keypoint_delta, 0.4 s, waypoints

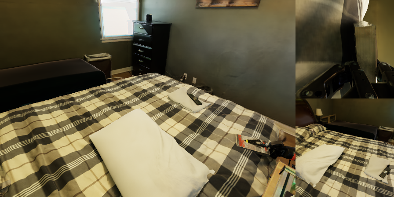R 756 690 623, -92 10 37, -10 -99 4, 24. Camera 698, 3 51 86, 100 -5 0

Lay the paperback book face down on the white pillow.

R381380523492500462498553479
